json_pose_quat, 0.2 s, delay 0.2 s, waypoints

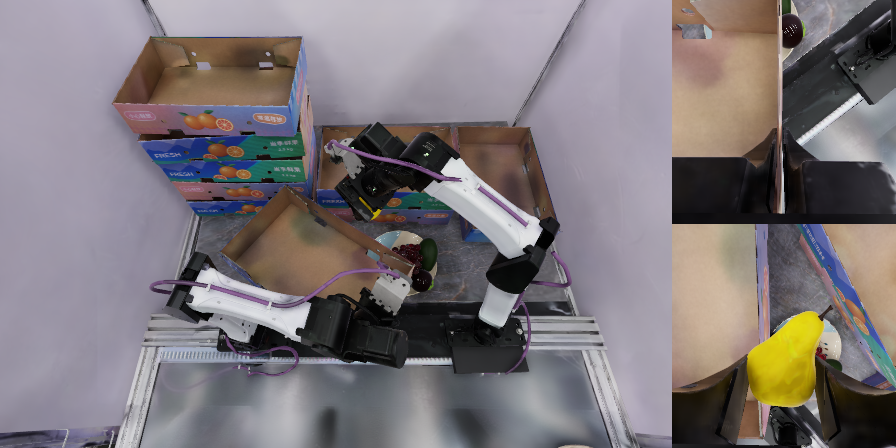R 235 6 299, 31 42 -85, 78 -62 -2, 60. L 8 -22 219, 58 -49 -65, -62 -78 4, 3. Camera -180 47 955, 49 3 -87, -1 -100 -5
{"right": {"position": [0.235, 0.006, 0.299], "rotation": [0.126, -0.869, -0.414, -0.241], "gripper": 0.060}, "left": {"position": [0.008, -0.022, 0.219], "rotation": [0.154, 0.860, -0.292, 0.389], "gripper": 0.003}}

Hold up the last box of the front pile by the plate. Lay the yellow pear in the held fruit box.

{"right": {"position": [0.225, 0.016, 0.311], "rotation": [0.126, -0.860, -0.430, -0.245], "gripper": 0.020}, "left": {"position": [-0.042, -0.011, 0.224], "rotation": [0.168, 0.828, -0.377, 0.379], "gripper": 0.000}}
